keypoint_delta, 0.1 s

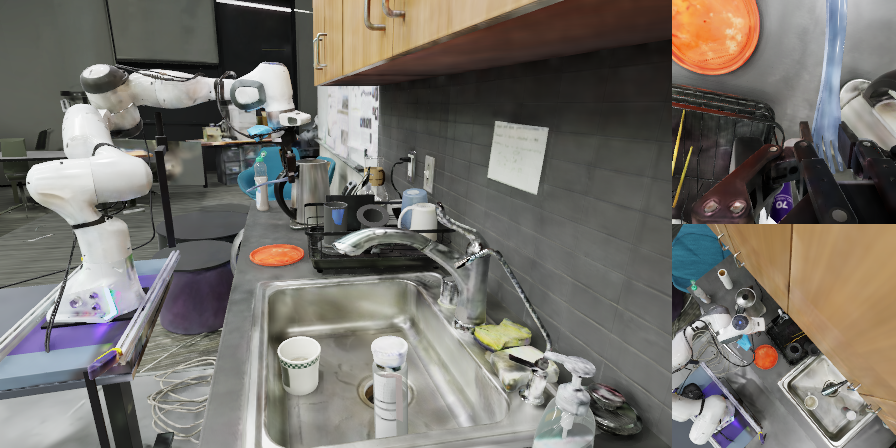R -147 227 1224, 10 99 9, -31 -5 95, 26. Camera 556, 0 30 95, 100 1 0

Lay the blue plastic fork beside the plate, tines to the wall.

R491583495467499504489504456
